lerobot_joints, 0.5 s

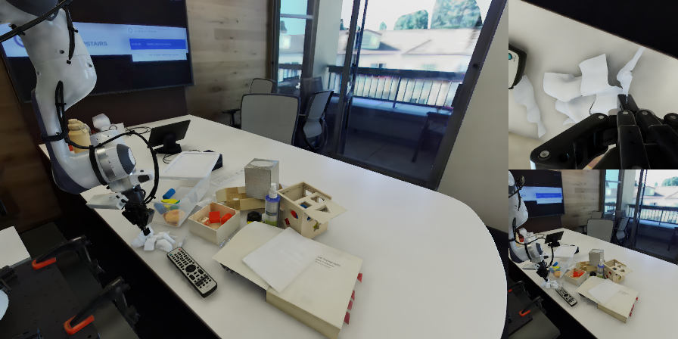R joints 39 46 -13 -132 -34 174 47, 404 180 42, 6 -22 -97, -28 93 -22, 2. Camera 112 -530 594, 70 57 -43, 63 -77 0
{"j1.pos": 39.3, "j2.pos": 46.3, "j3.pos": -13.4, "j4.pos": -132.5, "j5.pos": -34.5, "j6.pos": 174.2, "j7.pos": 46.5, "grip.pos": 2}

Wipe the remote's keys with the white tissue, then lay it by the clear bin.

{"j1.pos": 39.3, "j2.pos": 46.3, "j3.pos": -13.4, "j4.pos": -132.7, "j5.pos": -34.5, "j6.pos": 174.5, "j7.pos": 46.5, "grip.pos": 62}
